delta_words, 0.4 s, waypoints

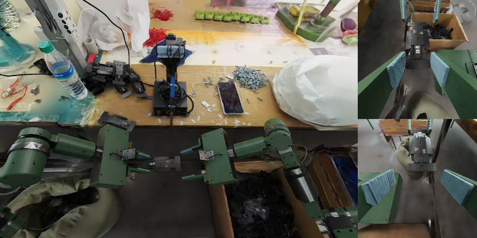R 45 551 160, -80 59 -6, -7 0 100, 80. L -89 530 155, 66 75 5, 9 -1 -100, 43. Camera 1267, 3 85 52, 100 -4 0

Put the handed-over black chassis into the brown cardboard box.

R left 18 down 5 tipaway 0 open 1 L right 5 down 1 cw 1 close 28
